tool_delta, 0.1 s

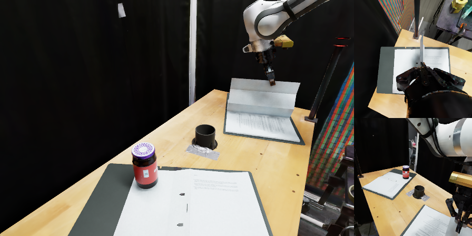R 439 292 834, 42 91 -6, -28 6 -96, 2. Camera 474, 0 50 87, 100 1 0

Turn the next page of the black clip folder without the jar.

R495448515491500496498
